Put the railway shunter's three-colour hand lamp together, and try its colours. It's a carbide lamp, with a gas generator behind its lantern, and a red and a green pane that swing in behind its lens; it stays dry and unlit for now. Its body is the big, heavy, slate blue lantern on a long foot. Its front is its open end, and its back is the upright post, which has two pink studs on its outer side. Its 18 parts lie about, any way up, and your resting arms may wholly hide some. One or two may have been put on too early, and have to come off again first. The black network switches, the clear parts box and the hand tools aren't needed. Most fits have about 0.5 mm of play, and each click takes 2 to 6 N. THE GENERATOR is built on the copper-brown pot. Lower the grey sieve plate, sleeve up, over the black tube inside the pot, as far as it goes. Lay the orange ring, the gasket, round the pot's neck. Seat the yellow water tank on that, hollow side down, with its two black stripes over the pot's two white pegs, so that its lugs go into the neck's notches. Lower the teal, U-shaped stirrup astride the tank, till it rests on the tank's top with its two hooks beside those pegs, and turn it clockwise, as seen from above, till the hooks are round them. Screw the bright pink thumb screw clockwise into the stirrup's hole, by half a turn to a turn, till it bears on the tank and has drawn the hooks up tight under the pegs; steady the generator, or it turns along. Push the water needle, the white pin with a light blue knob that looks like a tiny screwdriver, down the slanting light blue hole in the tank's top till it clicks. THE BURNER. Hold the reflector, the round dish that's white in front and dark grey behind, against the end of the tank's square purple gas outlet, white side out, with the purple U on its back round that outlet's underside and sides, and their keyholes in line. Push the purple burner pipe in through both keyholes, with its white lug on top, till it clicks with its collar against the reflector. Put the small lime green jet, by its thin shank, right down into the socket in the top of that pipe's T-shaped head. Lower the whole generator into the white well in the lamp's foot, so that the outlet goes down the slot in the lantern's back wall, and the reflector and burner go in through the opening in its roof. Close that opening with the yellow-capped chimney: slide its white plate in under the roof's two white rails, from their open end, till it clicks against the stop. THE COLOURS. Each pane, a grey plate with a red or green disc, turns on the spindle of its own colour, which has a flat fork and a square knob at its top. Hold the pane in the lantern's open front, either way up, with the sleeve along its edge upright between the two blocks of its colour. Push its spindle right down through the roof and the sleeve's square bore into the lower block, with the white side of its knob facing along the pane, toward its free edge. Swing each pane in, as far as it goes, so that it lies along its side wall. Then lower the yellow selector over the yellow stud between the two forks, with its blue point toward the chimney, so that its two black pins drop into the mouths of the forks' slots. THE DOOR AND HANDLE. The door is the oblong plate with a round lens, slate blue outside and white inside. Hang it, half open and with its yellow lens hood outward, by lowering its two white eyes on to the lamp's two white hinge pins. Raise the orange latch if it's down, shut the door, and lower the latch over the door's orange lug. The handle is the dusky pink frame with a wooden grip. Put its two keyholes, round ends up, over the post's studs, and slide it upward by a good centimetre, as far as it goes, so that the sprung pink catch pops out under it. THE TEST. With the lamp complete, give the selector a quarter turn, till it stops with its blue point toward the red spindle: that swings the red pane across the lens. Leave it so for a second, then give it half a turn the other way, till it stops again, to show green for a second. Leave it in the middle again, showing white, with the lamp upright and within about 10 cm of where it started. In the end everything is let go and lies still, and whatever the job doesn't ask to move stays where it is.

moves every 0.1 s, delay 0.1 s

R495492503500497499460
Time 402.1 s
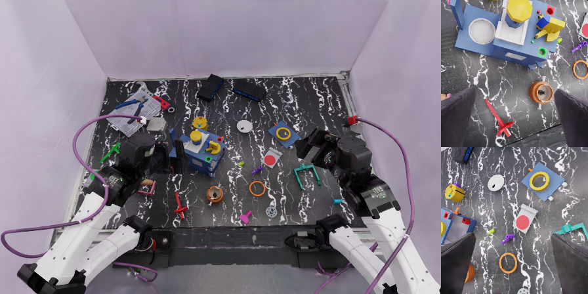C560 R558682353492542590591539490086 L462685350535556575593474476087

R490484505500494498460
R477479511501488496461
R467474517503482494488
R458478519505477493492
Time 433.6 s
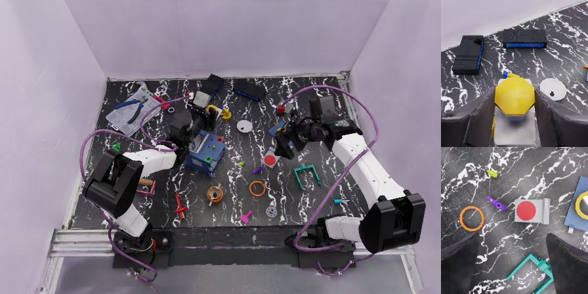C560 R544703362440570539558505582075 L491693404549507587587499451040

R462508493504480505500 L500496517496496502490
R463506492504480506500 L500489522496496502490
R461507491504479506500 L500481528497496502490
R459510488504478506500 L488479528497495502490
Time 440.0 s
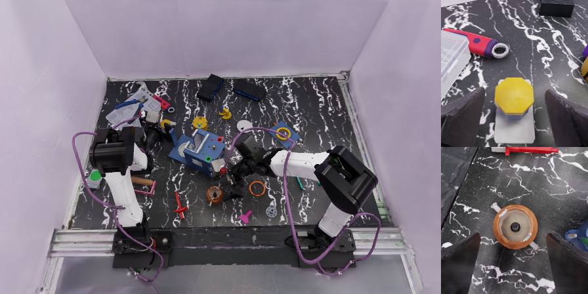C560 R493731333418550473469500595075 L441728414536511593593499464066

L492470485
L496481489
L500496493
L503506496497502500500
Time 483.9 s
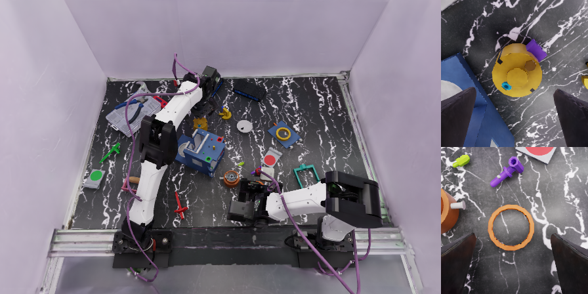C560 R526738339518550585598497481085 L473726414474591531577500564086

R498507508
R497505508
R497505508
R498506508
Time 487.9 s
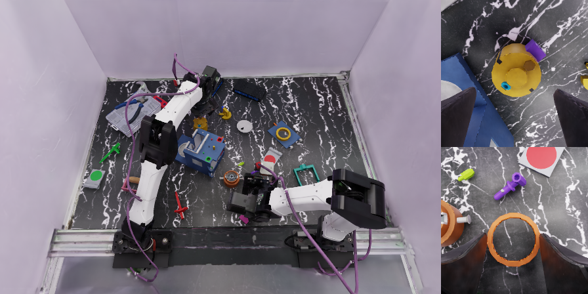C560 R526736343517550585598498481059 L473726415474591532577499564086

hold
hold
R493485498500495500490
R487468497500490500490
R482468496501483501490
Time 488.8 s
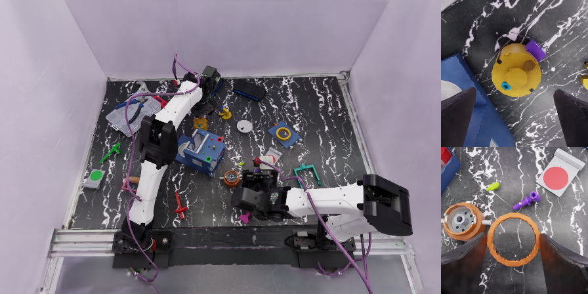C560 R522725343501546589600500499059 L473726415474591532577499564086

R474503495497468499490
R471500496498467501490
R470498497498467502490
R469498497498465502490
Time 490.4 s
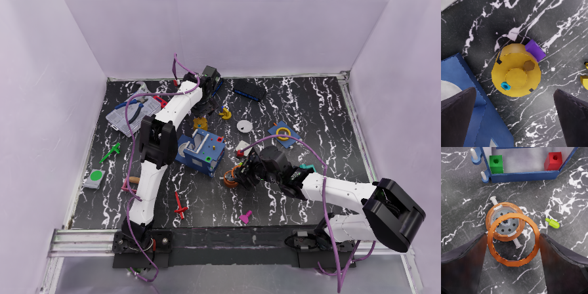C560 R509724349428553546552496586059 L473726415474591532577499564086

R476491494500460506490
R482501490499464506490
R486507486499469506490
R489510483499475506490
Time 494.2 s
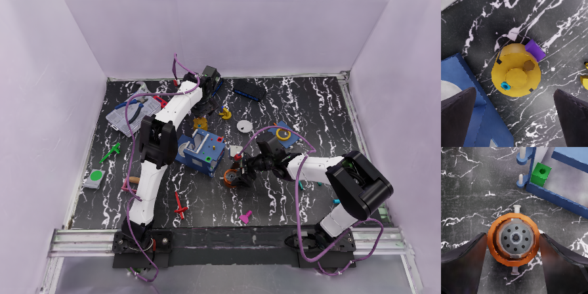C560 R504733347413548505505499600059 L473726415474591532577499564086

R498503502
R499503502
R499503501
R499503501
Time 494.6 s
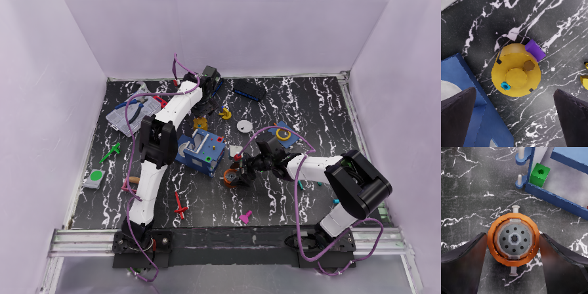C560 R504733348412548505505498600059 L473726415474591532577499564086

R499503501
R500502501
R500502501
hold
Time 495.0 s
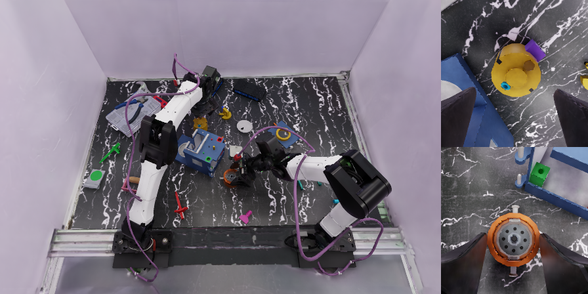C560 R503733348413548505505498600059 L473726415474591532577499564086

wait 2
R500504501
R500507501
R500510501500501498490
R500508501
R499504501
hold
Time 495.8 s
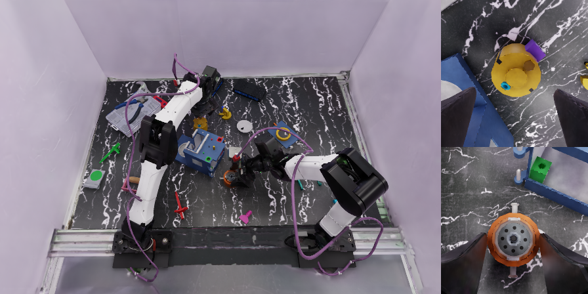C560 R504736348413550505505499600059 L473726415474591532577499564086

hold
hold
R500501500501501500527
R500501500500501500527
R500501500500500500526
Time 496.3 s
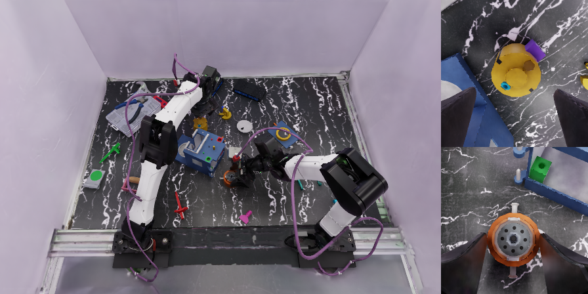C560 R504736348414550506506498600071 L473726415474591532577499564086

R499500498
R499498497
R499498498
R499498498
R504488499
R509479500
R513470500
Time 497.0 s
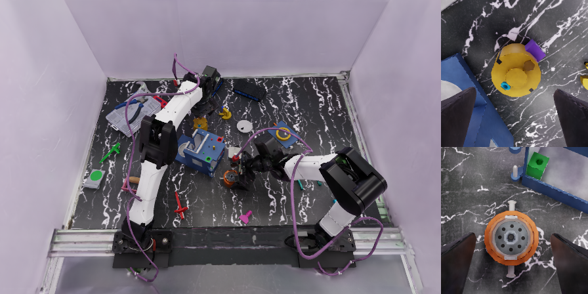C560 R504737348414551507507499600085 L473726415474591532577499564086

R515463500
R511470502
R506479502
R502489501
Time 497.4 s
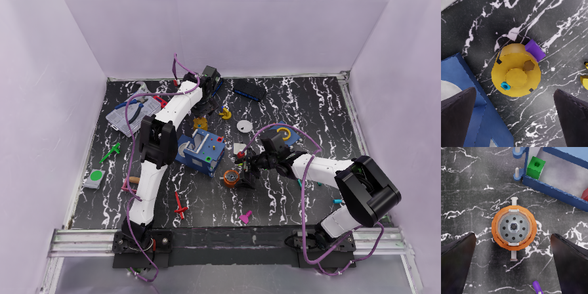C560 R507729348414551507507498600085 L473726415474591532577499564086

R501492501
R500490503
R500489504
R499490505
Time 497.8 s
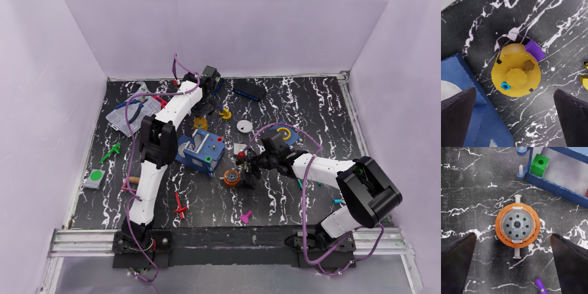C560 R508729347415552505506500600085 L473726415474591532577499564086

R499491504
R499494501
R500497500
hold
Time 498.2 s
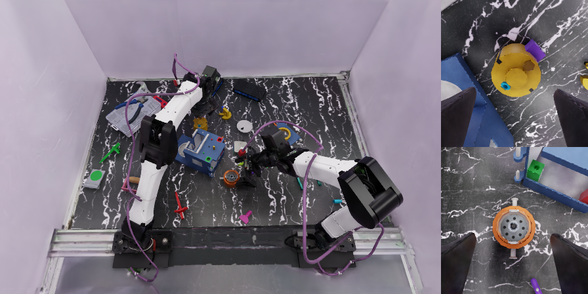C560 R508727348414550505505499600085 L473726415474591532577499564086

hold
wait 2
R506492505500503499500 L499507501
R511483510499505499500 L498513502
R520475518499510497500 L498518503499500499500
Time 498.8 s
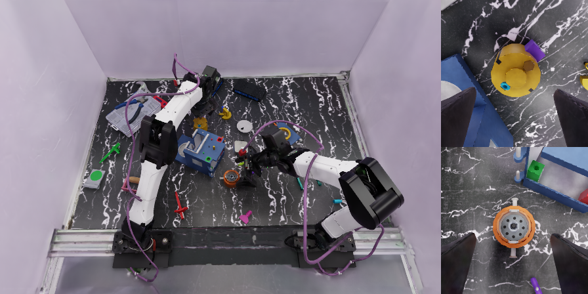C560 R508727348414550505505499600085 L473726415474591532577499564086

R527472522499513496500 L498522500
R531477521497515495500 L498521500
R537484518495517493500 L496524500
R539488517493519492500 L495525500
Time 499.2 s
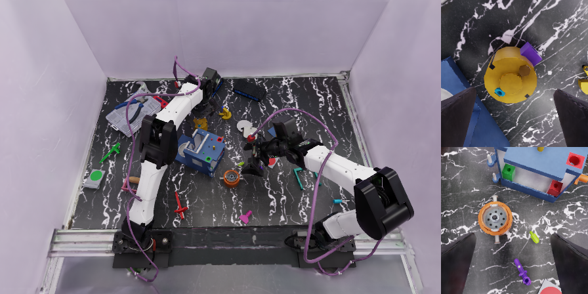C560 R514716355414549515515497599085 L474729416476591533577497564086

R538491515493519491500 L495525500
R539490514493520492500 L495521500
R541490512492521492500 L496516499
R539493509492520493500 L496513498
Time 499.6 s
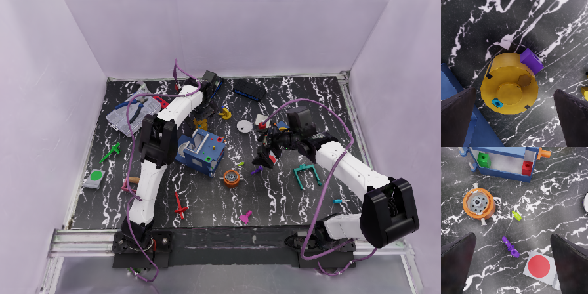C560 R526709361421554529533498594085 L474733417476591533576497565086

R541492507492521493500 L496511496
R542492505492522493500 L495511496497501501500
R538493504493520494500 L495511495497501502500
R541492502493521494500 L495509496497501502500
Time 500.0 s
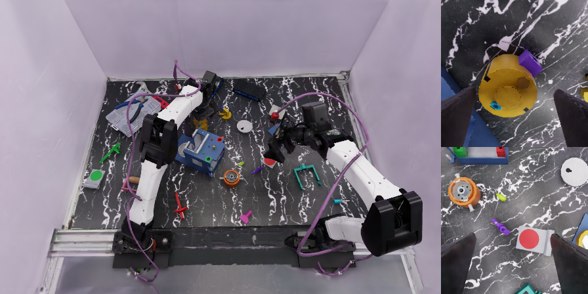C560 R537704364430559540549499587085 L474734417476591533576497564086

R543492500492522494500 L497506497
R538495499492520494500 L499503499
R540494497492521494500
R541495493492522494500
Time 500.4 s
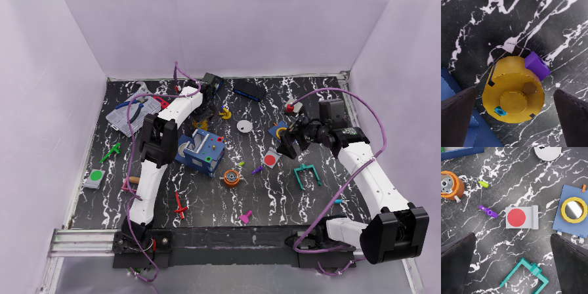C560 R548699364440563550564500577085 L473736416475592531577499564086

R538497493492520495500
R540496490492522495500
R541495488492523495500
R535498489492520496500
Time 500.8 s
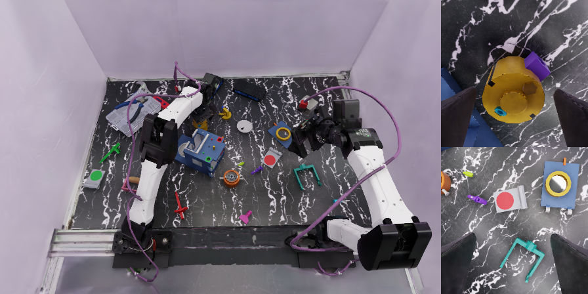C560 R559696362452566557576500565085 L473736416475592531577499564086

R537498486493522496500
R536500484492522496500
R533502485492520496500
R531502485493519496500
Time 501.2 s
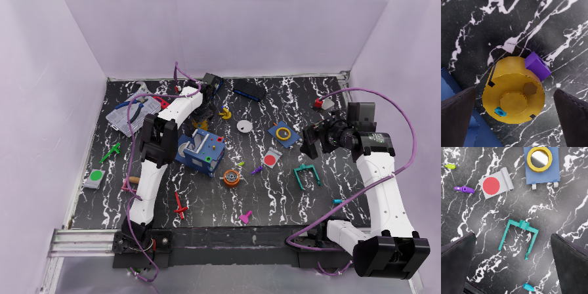C560 R567694359463569562586499552085 L473736416475592531577499564086

R527504485493518497500
R525506485493517497500
R522506487494516498500
R517507490495513498500
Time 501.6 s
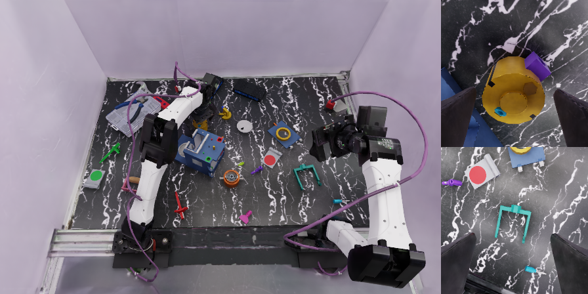C560 R575692354476573564593499537085 L473736416475592531577499564086

R514510492495511498500
R512512494495509498500
R512515494495509499500
R512518494494509499500
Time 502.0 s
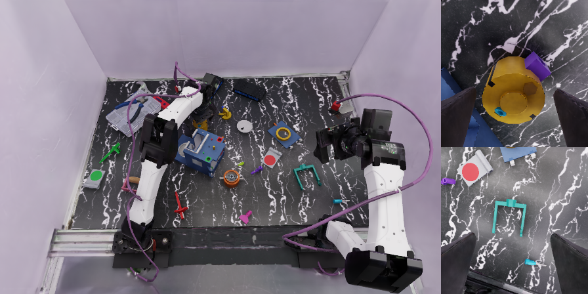C560 R578692352481573566595497531085 L473736416475592531577499564086

R511521493494509499500
R510520494494508499500
R508518496495507499500
R507515498495506500500
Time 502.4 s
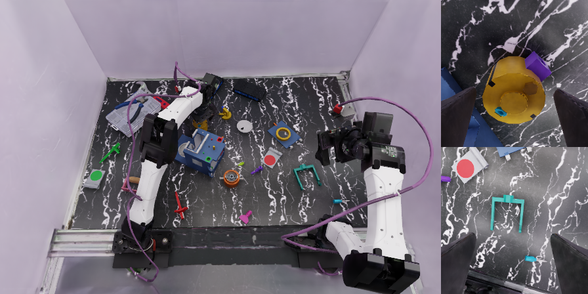C560 R579694350484574566596497527085 L473736416475592531577499564086

R506514499495505500500
R506513499496505500500
R505513499495505500500
R504513499496504500500
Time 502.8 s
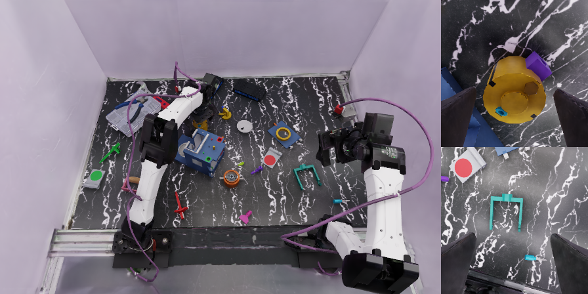C560 R580694350484574566596497526085 L473736416475592531577499564086

R504511500496504500500
R503508501498503500500
R502503503
R501500502
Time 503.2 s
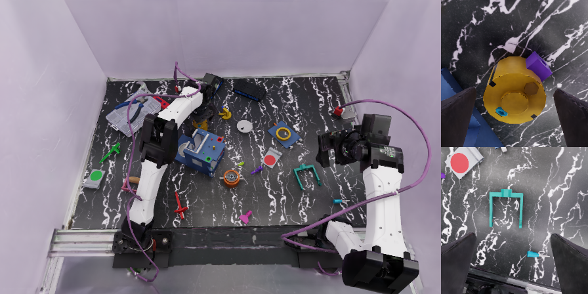C560 R580697349486576563597498523085 L473736416475592531577499564086

R501498502
R500498502
hold
hold
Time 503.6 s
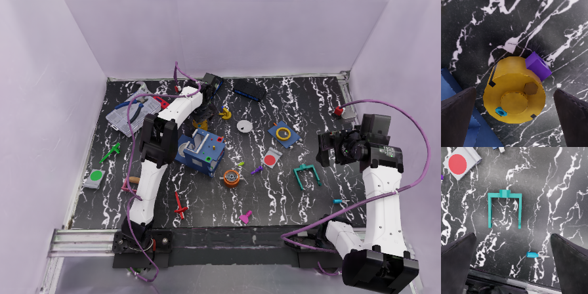C560 R581697350487576563598498522085 L473736416475592531577499564086

hold
L500500500500500499460
L500500500500500499460
L500500500500500499460
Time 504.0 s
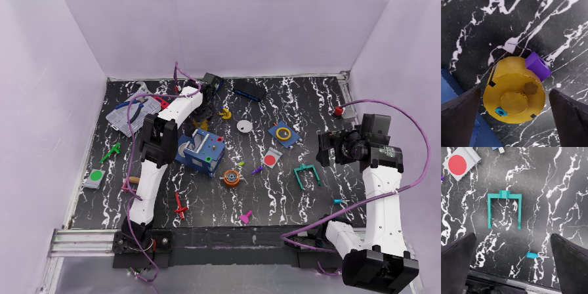C560 R581697350487576563598498522085 L473736416475592531577499564076

L500500500500500499460
L500500500500500499460
L500500500500500499460
L500492500
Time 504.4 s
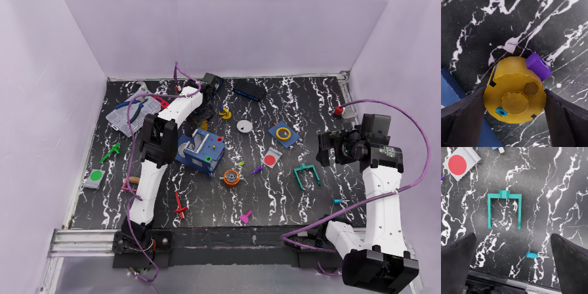C560 R581697350487576563598498522085 L473736416475592531577499564060

L501484499
L500477499
L501471500
L501476500
L500485498
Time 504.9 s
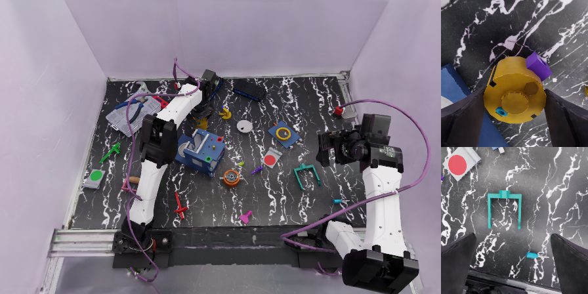C560 R581697350487576563598498522085 L473731417475591532577498564060

L499494496
L500497496
L500496498
L501496499
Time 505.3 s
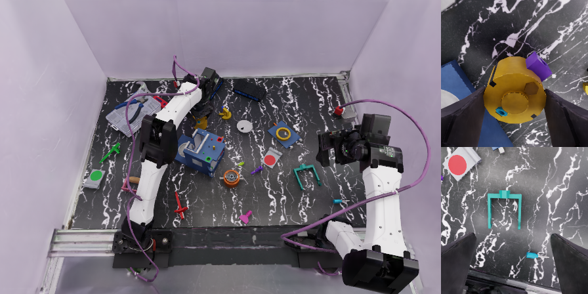C560 R581697350487576563598498522085 L473729416475592531577500564060

L501496501
L501496502
L501497502
hold
